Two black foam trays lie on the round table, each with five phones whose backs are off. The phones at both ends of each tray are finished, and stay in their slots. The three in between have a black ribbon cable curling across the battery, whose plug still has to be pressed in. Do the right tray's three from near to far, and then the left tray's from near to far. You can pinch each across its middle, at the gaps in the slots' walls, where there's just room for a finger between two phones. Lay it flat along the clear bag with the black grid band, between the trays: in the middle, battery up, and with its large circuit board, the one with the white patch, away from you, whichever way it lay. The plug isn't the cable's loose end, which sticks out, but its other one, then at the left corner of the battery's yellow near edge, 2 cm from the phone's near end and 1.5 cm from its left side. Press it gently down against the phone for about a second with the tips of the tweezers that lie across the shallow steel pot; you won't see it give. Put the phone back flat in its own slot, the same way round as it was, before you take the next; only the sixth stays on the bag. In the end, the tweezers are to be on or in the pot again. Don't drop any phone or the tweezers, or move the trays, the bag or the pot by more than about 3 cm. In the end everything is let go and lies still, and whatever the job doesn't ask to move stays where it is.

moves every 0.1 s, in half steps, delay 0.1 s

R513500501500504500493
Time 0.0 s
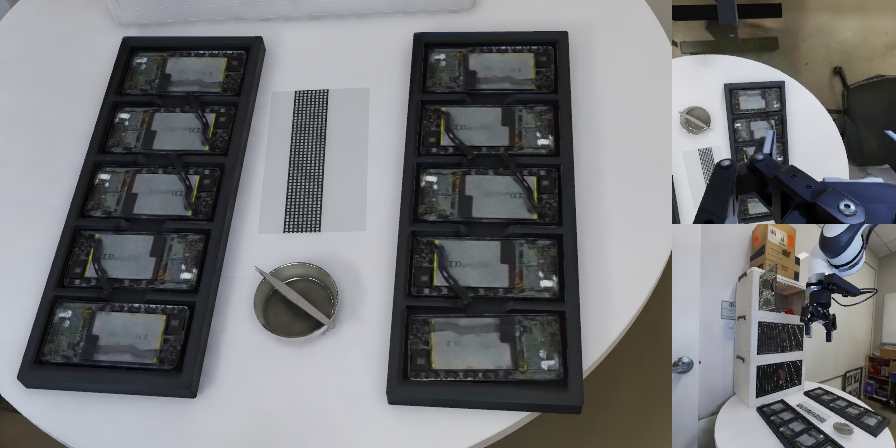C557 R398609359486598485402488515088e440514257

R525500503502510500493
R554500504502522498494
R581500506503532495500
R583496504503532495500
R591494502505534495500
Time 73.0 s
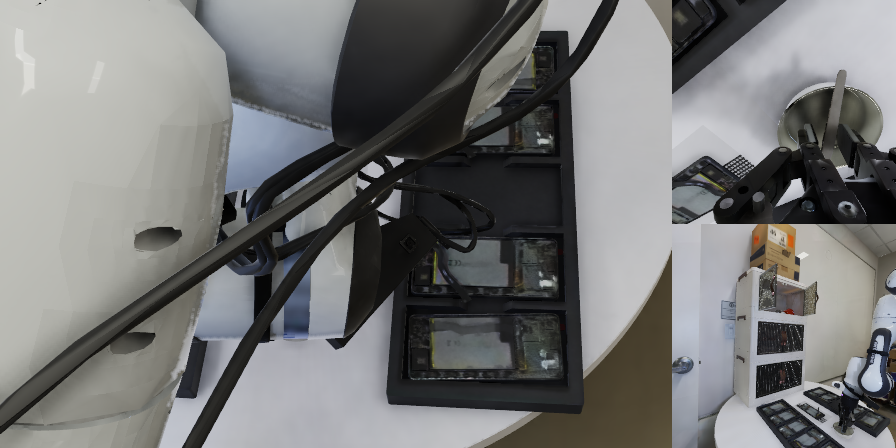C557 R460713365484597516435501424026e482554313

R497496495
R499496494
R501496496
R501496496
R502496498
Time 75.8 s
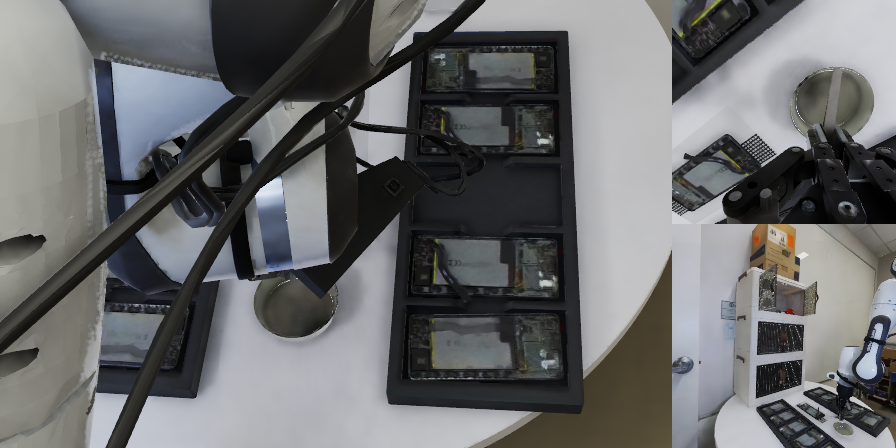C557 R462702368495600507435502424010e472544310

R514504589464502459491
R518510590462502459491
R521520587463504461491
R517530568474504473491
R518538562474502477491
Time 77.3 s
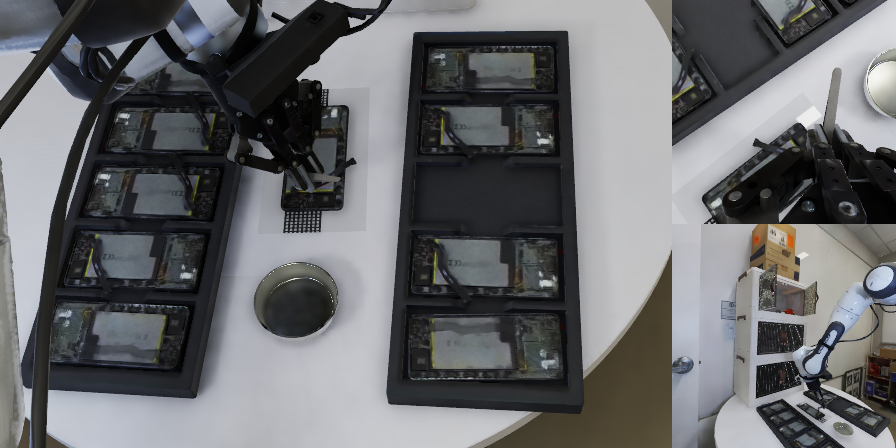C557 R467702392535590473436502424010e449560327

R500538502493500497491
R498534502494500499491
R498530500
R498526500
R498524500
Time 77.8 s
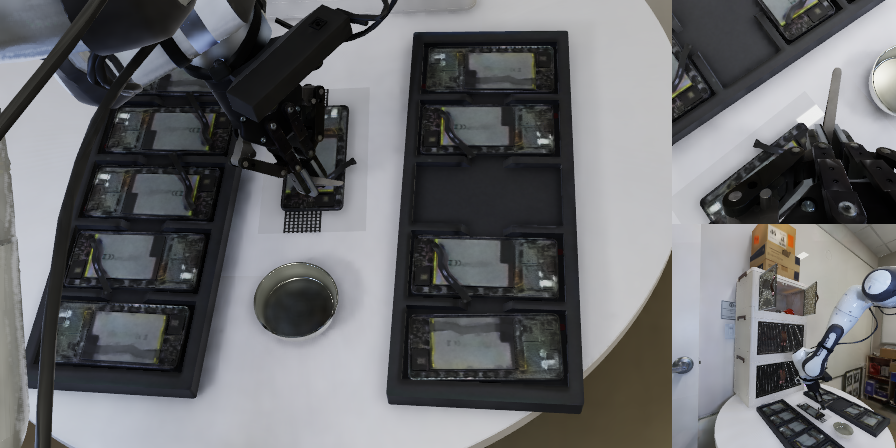C557 R467704393535589473435502424010e449563328

R498524500
R498524500
R498524500
R498518500
R498510500
hold
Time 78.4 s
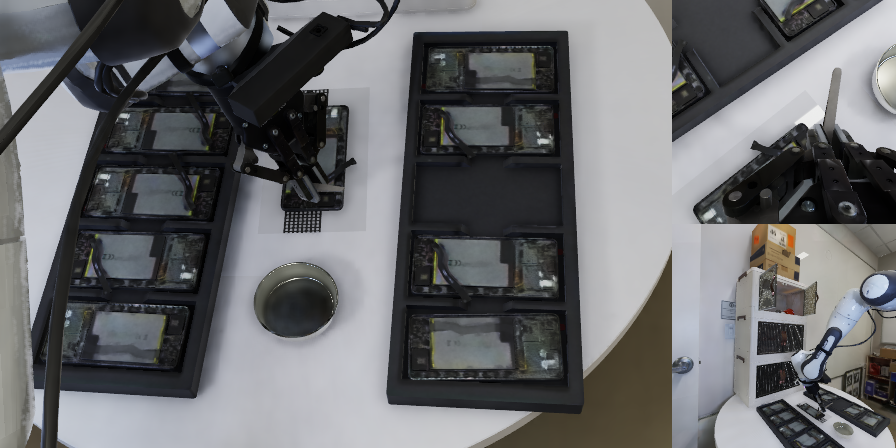C557 R468707393536589471435501424010e449565329

R498496500
R498494500
R498494498
R497496497
R497496495
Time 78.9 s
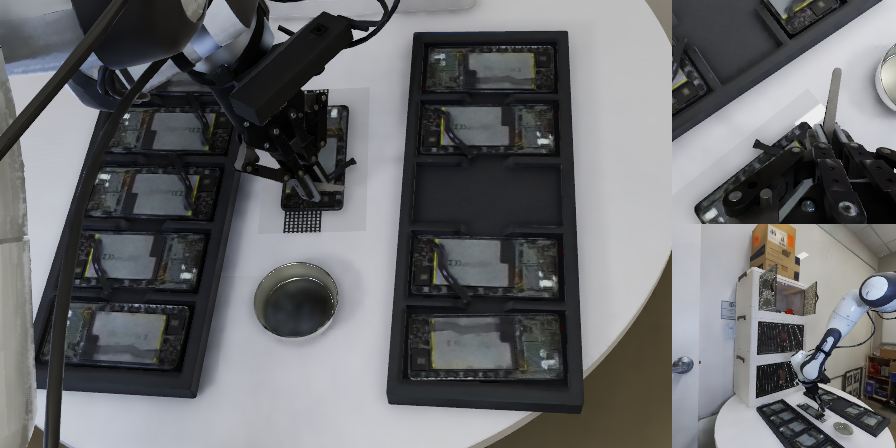C557 R468708393536588471435501424010e449566330

R497496495
R497496495
R497496495
R499496494
R499496496
R500500498
R500504500
R500508500
R502512500
R499516496
R499520494
R499520494
R497518497
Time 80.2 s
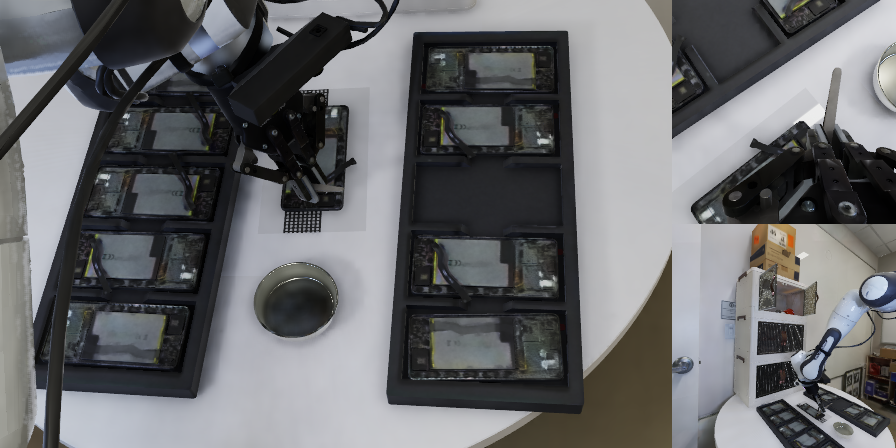C557 R467708393536588470436500424010e449566330

R498516500
R498516502
R498516502
R498516502
R498514502
R499512504
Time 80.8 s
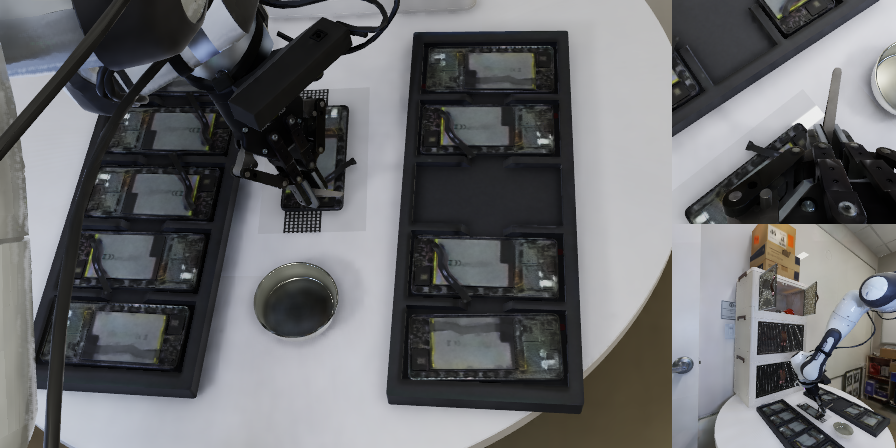C557 R467709392536588469436500424010e449566330

R499512504
R499512504
R499512504
R499512506
R499512506
R499512506
R499512506
R499512506
R499512506
R499498506
R499484506
R498468500505500503491
R495452495507500505491
R492452475513500513491
R491452451519502522491
R488456427525502531491
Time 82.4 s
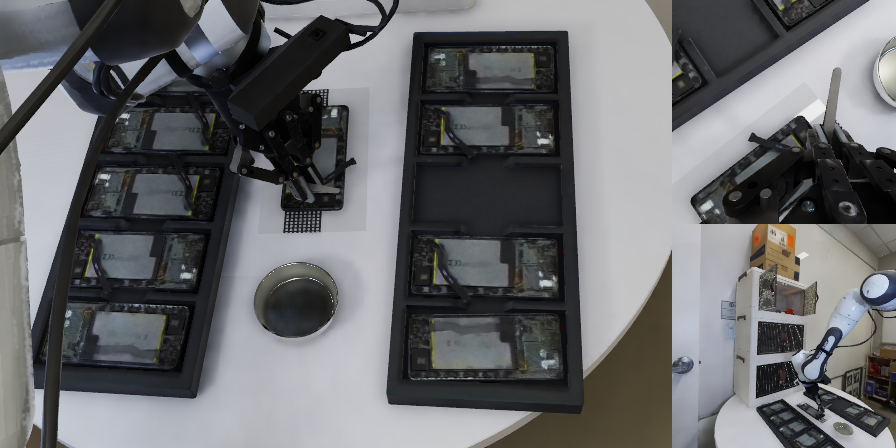C557 R466708393533591474436501423010e450564328

R488458408529500537491
R485458397531500538491
R482458391531498540491
R478458392531498540491
R477458395531496540491
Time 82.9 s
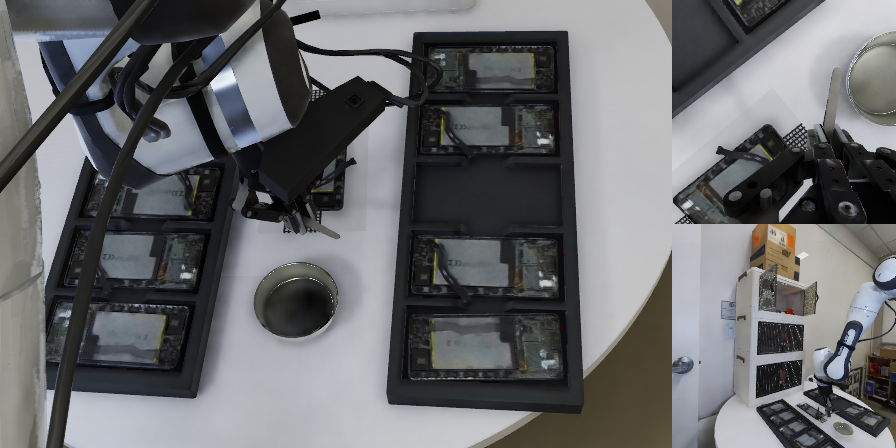C557 R463708382510599494434502425010e461552320

R481460404531496536491
R483462414527496531491
R487476431522496524491
R490490447516496517491
R490492465510494508491
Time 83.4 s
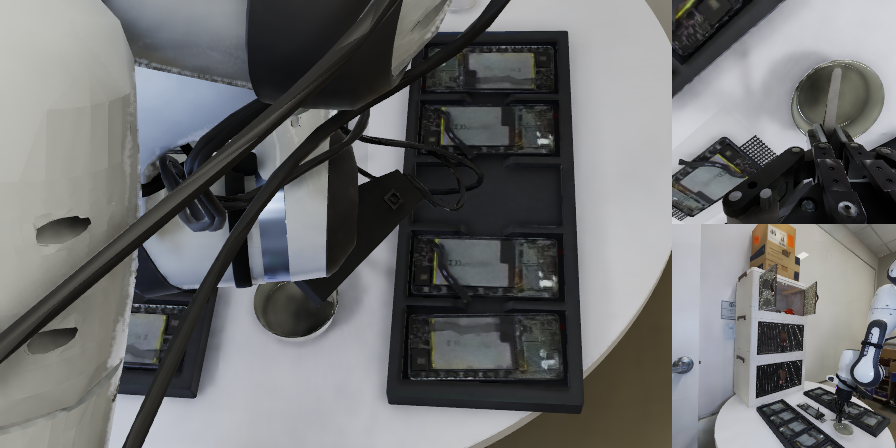C557 R461707368488599512433501426010e476547312

R490502482505494505491
R490508492502494502491
R493512495502494500491
R498510498502494500491
R502512500502494498491
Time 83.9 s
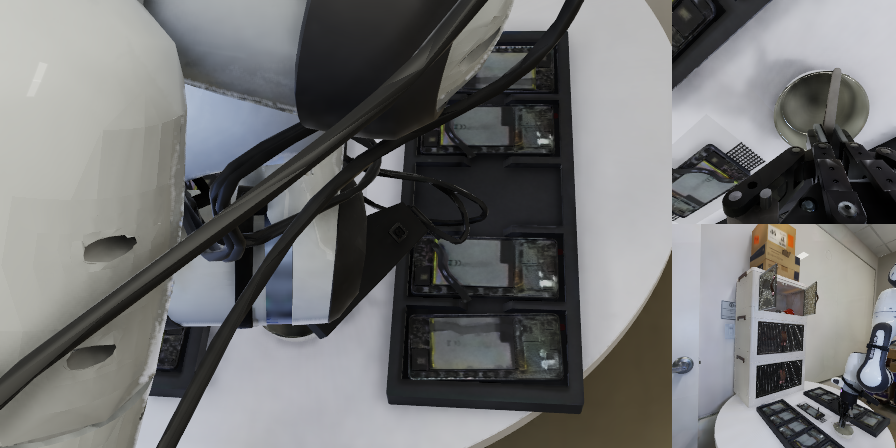C557 R459709365485598515432501426010e479549311

R506512501501494496491
R507512505501494496491
R507510505501492496491
R506508507499492496491
R506504507501494496491
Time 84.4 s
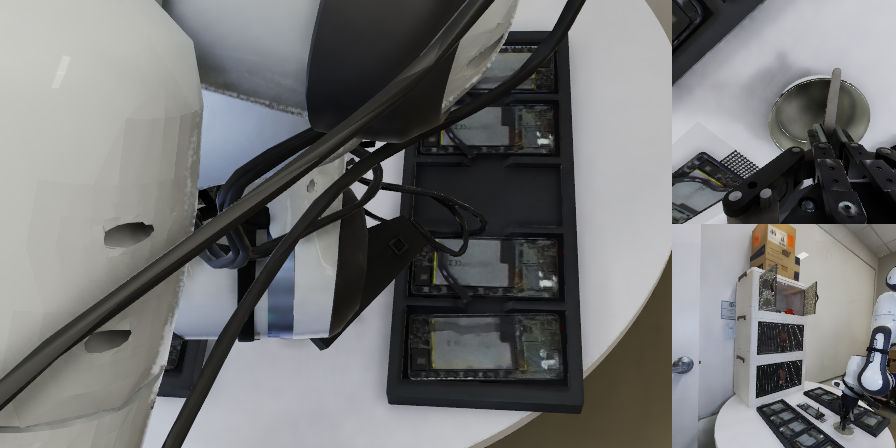C557 R459712364484598515432500426010e480552313

R508500507501494496491
R507498505501494496491
R507496505499494496491
R507494505499494496491
R507494505499494496491
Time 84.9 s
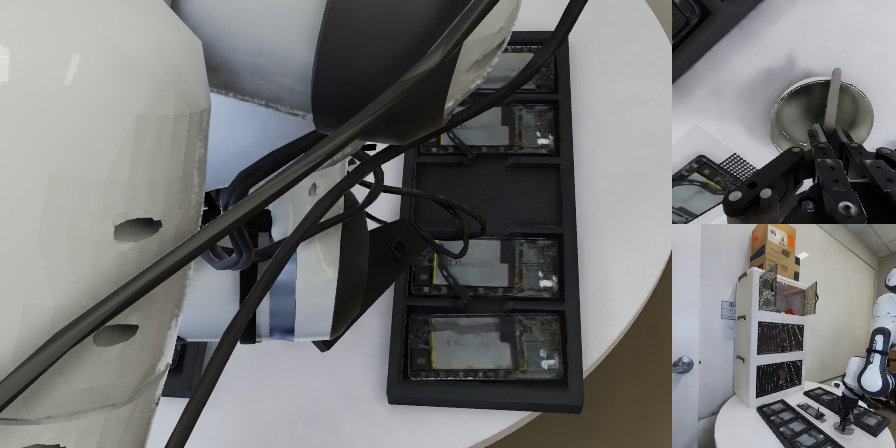C557 R459713364484597515432500426010e480553314

R505494503499494496491
R504496499499494496491
R503496497
R503494497
R503494497
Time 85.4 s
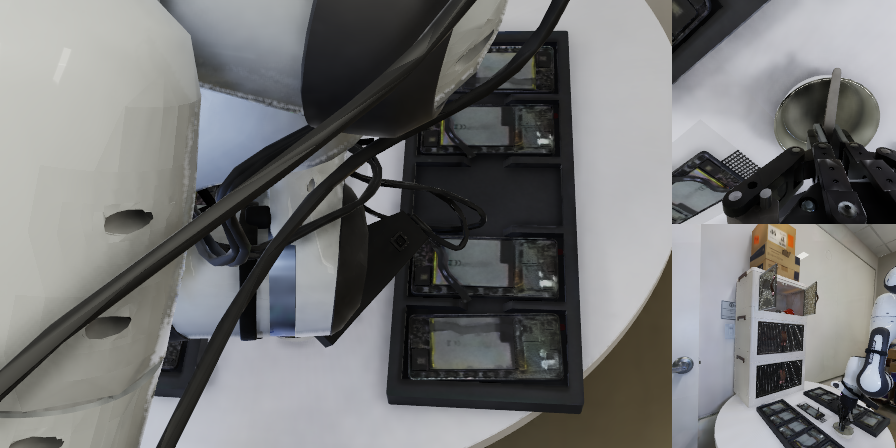C557 R459713365485598516434502425010e479553314

R503494497
R503494497
R501496496
R499498496
R497498497
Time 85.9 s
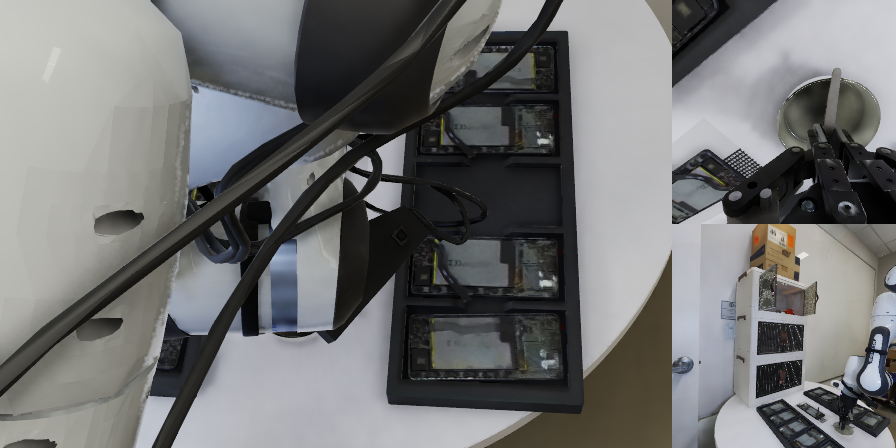C557 R460712365486598515435502424010e479552314

R497500497
R497500497
R498504498
R498508498
R498510498
R498512498
R498512498
R496512499
R496510499500502502517
R494510501500502502517
R494510501500502502517
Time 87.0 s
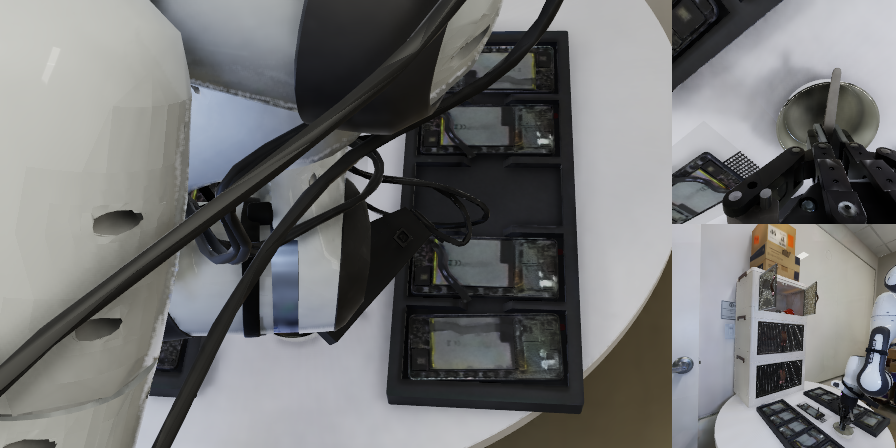C557 R460712364486598515435502424014e479552314

R497508503500502502508
R497506505
R500504508
R500502510
R500500510
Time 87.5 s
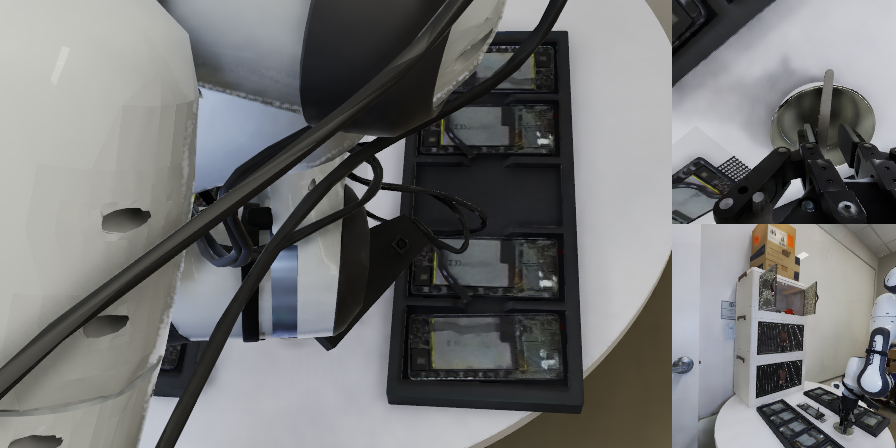C557 R459714364485598514435501424026e479553314

R500500508
R499500504
hold
R498486500
R498472500
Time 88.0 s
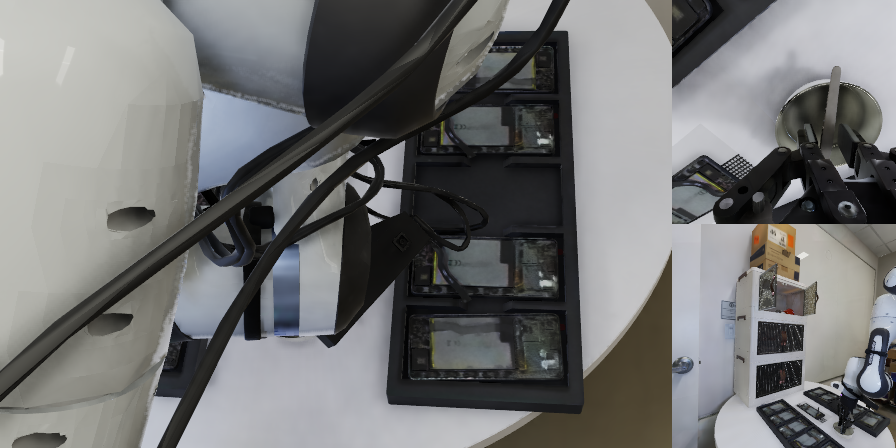C557 R460714365485598515434501425026e479553314

R500452502
R503432503500504498500
R509434514497512497500
R513444520492522493500
R514460536488534492540
